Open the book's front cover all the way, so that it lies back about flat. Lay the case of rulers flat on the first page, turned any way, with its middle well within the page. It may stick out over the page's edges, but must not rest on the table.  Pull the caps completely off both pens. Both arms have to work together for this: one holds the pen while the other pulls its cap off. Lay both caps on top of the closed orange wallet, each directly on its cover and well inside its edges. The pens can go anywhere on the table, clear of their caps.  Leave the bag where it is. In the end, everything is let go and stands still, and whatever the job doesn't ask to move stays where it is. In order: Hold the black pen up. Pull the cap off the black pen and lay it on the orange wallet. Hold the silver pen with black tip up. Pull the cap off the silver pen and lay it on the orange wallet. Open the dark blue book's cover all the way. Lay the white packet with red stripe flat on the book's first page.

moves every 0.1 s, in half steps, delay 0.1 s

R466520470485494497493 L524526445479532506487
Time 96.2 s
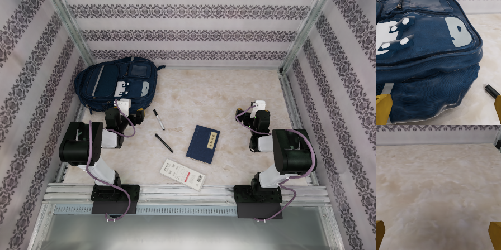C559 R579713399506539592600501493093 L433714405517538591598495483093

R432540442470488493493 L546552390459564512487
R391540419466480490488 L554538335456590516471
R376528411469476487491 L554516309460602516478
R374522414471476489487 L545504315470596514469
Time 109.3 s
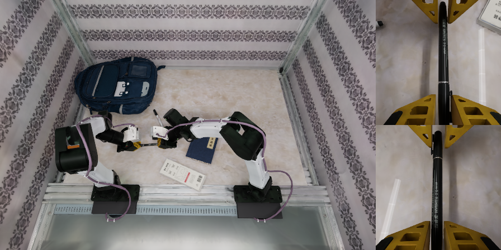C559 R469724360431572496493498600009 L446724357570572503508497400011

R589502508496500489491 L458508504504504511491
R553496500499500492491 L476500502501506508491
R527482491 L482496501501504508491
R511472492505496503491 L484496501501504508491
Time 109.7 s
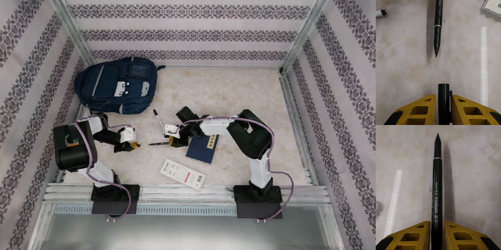C559 R482728362436577496496502600009 L443726358568573504508498400011

R503468495505496503491 L486496501501504506491
R501470496505496503491 L486496501501504506491
R499472496505496503491 L486494501499504506491
R502472498505496503491 L490496500499502506491
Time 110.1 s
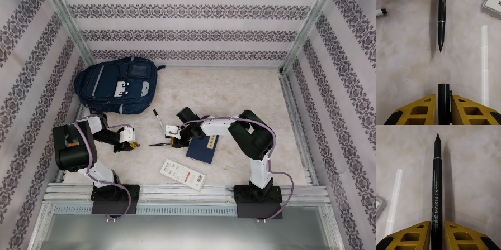C559 R483727361436577496496502600009 L442726358568574505508499400011

R502472498505496503491 L493498497
R500476498 L497500494
R500486498
R500496498
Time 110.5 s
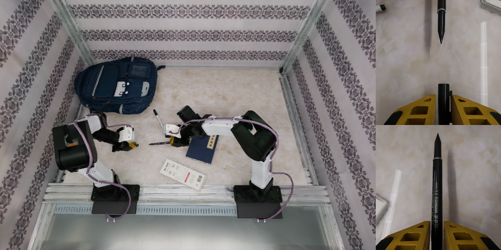C559 R483724361435576497495500600009 L441725358566575503507498400011

hold
hold
hold
hold
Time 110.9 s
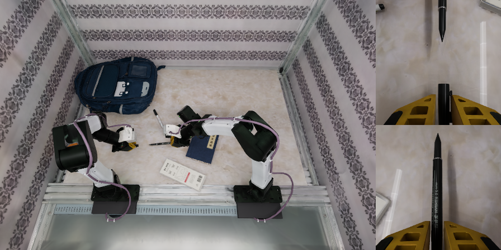C559 R483724361435576496494500600009 L441725358566575503507498400011

hold
hold
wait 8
R467494500501514506491 L468498504500472498491
R438492497502526512491 L436498506500446498491
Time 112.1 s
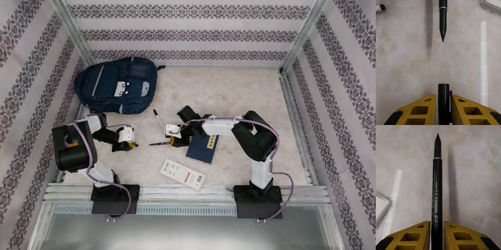C559 R483724361435576496494500600009 L440725358566575504508499400011

R403496473503532514491 L405498502499422496491
R382504455503534516491 L396500497499412496491
R386520444502530512491 L390500498501408494491
R397536448502526510491 L389500503503406495491
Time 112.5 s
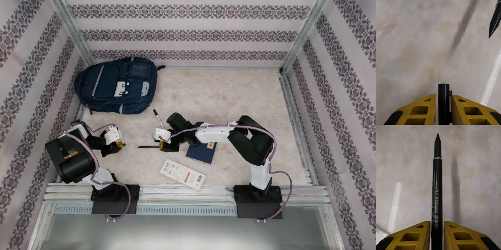C559 R468721352430571500500500600009 L423724358558576530548499412011

R435550478503520506491 L383500506503406495491
R462558501505514503491 L379498506505404495491
R486556515504512499491 L371496506507402497491
R497554519504512497491 L367496505507400497491
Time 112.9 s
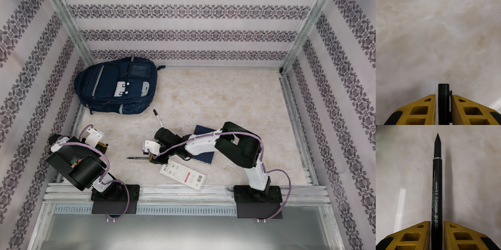C559 R459728343429570500502501600009 L403724357535576555585499448011

R501538518504512497491 L362492503508398499491
R501528518504510499491 L355492499508396500491
R501526516504510499491 L356492492507398503491
R503528516504510497491 L356492490507398505491
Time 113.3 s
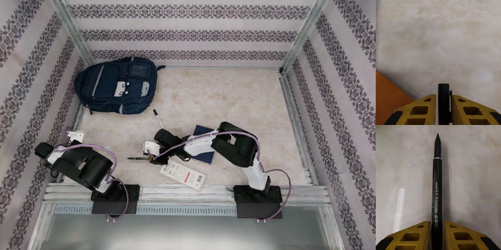C559 R458730343429570501502501600009 L385723355505574567600497496011

R503528514504510497491 L385496493503420506491
R503528514504510497491 L413500494501442506491
R504526511504508497491 L442502497501464508491
R506518509502506498491 L461504499501478508491
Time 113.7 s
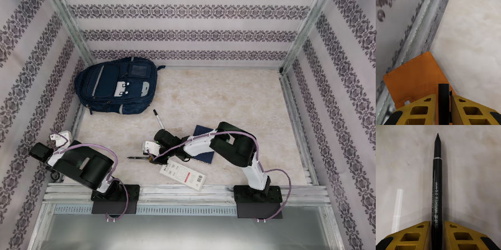C559 R458731345429571503504500600009 L371722354482575564595496532011

R507510505 L472504501501486508491
R506508501 L478506502501490506491
R506506497 L480506502501494508491
R504504497 L482506503501496508491
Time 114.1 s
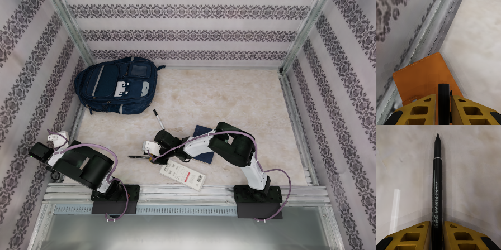C559 R458733345429571505507499600009 L369722353478574563593496537011

L484504503501496508491
L485500505501498506491
L487496505501500506491
L493496503
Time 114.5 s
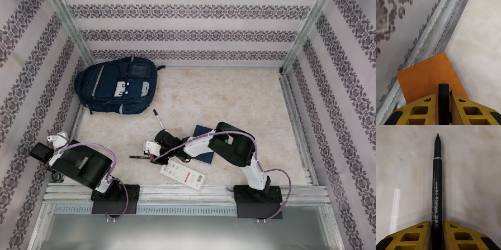C559 R459733345430571505507500600009 L367723353475574562592497539011

L496496503
L498496502
L498496502
hold
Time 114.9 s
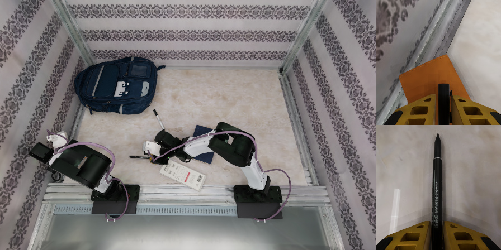C559 R459733345430571505507500600009 L367723353474574563592498539011

hold
R500502498500500500514 L475498519503500506491
R500502498500500498512 L452500536506498509491
R506474499500500500509 L454516535504498509491
R510446500 L465522531504500509491
R514426499 L483520517503500506491
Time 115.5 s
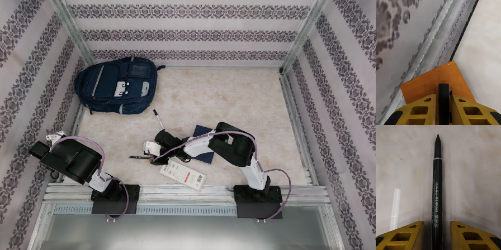C559 R459733345430571505507500600021 L363727356474574562592499539011

R514408499 L497522507500500500491
R506416501 L502516502
R503436504 L506512501
R499456504 L508510500
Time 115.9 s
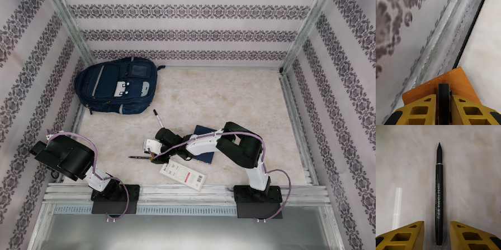C559 R461727345431572505507500600021 L361729357473573563592500539011

R497460505 L508508500
R493456505 L510510498
R493454505503500506500 L510510498
R491456506503500507500 L510510498
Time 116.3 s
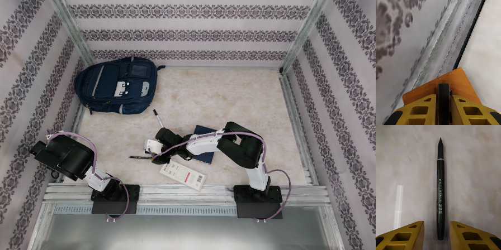C559 R462727344432573504507501600021 L361729357473573563592500539011

R489462506503500507500 L506506499
R493478503
hold
R504506497
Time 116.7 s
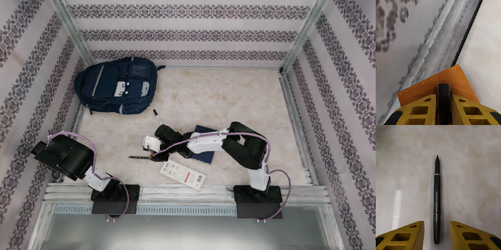C559 R460721345429571505507499600021 L362730357474573563592499539011

R502506500
R502504500
R502504500
R502504500
R502504498
R502504498
R502504498
R502504498
R502504498
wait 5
R513504538497532496500 L502500500500500500514
R527506578497566494500 L502502500500500498508
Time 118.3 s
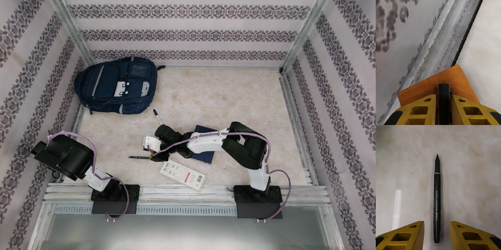C559 R460721345430571505508500600021 L362730357474573563592499539011

R543506610496594491504 L502482500500500500505
R553506628498608490500 L500462500
R559504629498610490505 L509456496499500494500
R557500630500610490500 L513448495497500493500
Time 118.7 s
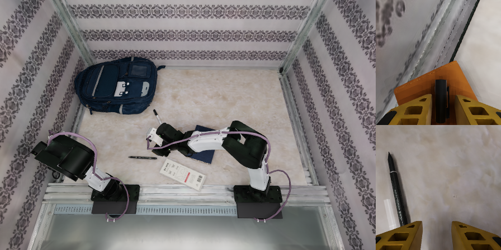C559 R466723357439574528544501590024 L363730357476575562592497539018

R548496627500604490505 L520438500499510494500
R547508621500600488500 L529430503499518496500
R535518599498578488500 L571434507502548500500
R523520579500558490500 L608440514507576503500
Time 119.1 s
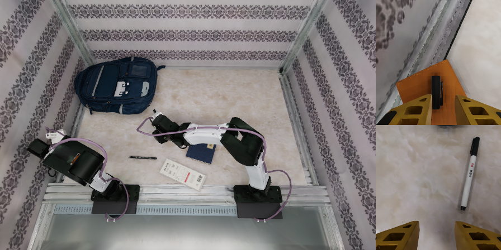C559 R469718375458574552579502561030 L366723356479577561593496537018

R517522548500536492500 L635454513509590502506
R515520528500524492500 L643462512509594502506
R515522517500516490500 L639464513509592504507
R513520516502512489500 L634466511511590506500
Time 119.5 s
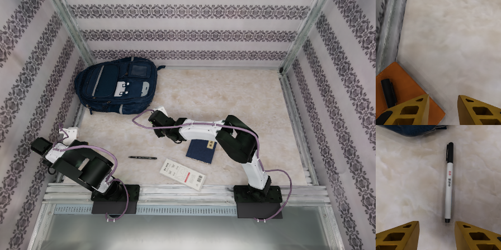C559 R470718381466575557587503548030 L383720357503577564600496500024

R509520517502510491500 L625468513511584504505
R511520514502510491500 L618472512511578502500
R510518512502508491500 L594474513510562500500
R508510509501506494500 L572474513510546498500
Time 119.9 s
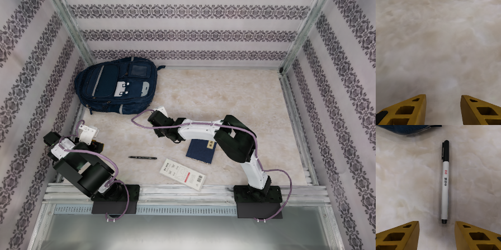C559 R471720382470576558589500546030 L402720359527577558592498460029

R503502506 L543472510510528498500
R501498504 L524472508510516498500
L513472506507510497500
L511472506507506497500
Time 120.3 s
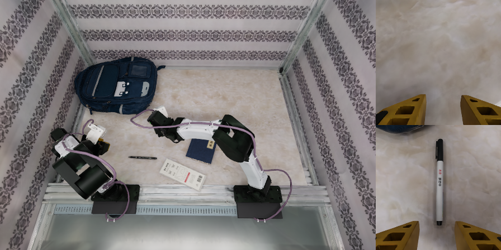C559 R471720383473576559590498544030 L407720360534577554585499448029

L511472506507506497500
L511474504507506495500
L509476504507506497500
L507482503506504497500
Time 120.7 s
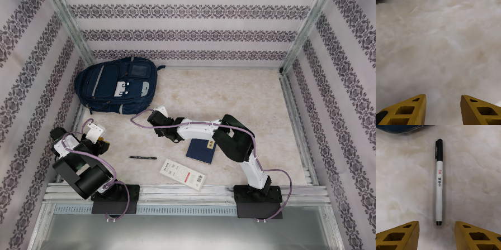C559 R471720383473576559590498544030 L408718360536576555584499446029

L504490499
L502496500
hold
hold
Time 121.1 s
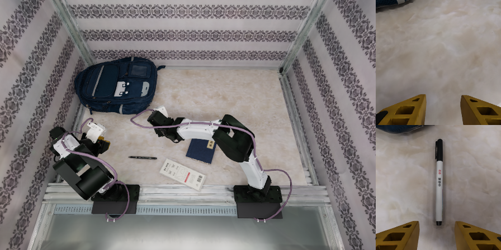C559 R471720383473576559590498544030 L409716360538574555583499445029

hold
R489518516501498504500
R480536534503498506500
R479548539503498506500
R476544535503498507500
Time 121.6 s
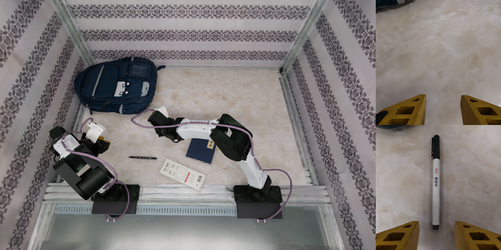C559 R472725385475577559591497542030 L409716360538574555583499445029

R475524521503494507500
R472510513506492509500
R475506507504492509500
R478508504503494507500
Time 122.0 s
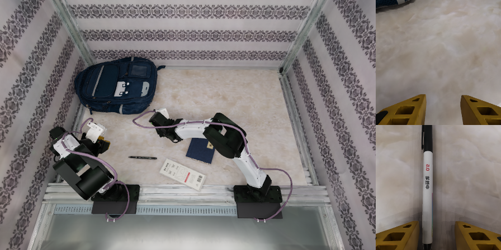C559 R472732388476577559591497541030 L409716360538574555583499445029

R482504501501494506500
R486502501501494506500
R486500499501494504500
R486500499501494504500
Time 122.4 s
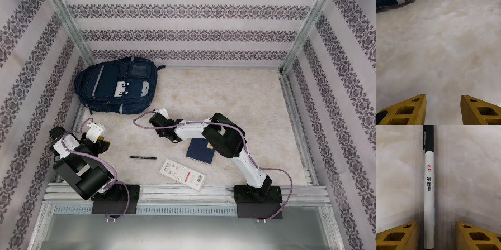C559 R472733388476577560591497541030 L409716360538574555583499445029

R486500499501494504500
R486500499501494504500
R487500498501494504500
R490500500501494504500
R494500499
hold
